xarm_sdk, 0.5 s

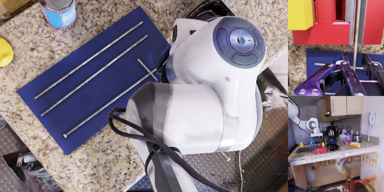R 550 26 57, -1 0 -100, -67 74 1, 29. Camera 455 200 708, 10 -19 -98, -2 -98 19
arm.set_servo_cartesian([549.6, 25.8, 57.4, 179.3, -0.4, -138.2])
arm.set_gripper_position(282)

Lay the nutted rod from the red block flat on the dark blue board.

arm.set_servo_cartesian([547.7, 26.3, 54.3, 179.9, -0.1, -138.1])
arm.set_gripper_position(284)
